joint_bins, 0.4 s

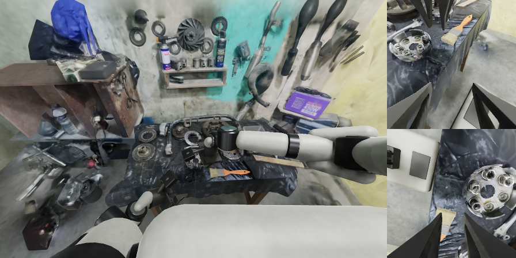R joints -42 28 -73 -107 -23 49 -64, 411 15 75, -4 13 -99, 95 30 0, 30. L joints 59 69 21 -146 23 6 -26, 306 114 63, 47 -72 -51, -83 -55 1, 59. Torso joints 663. Base. Camera 64 63 634, 71 1 -70, 1 -100 0

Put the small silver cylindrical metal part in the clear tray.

128 128 128 128 128 128 128 85 128 128 128 128 128 128 128 169 128 143 133 128
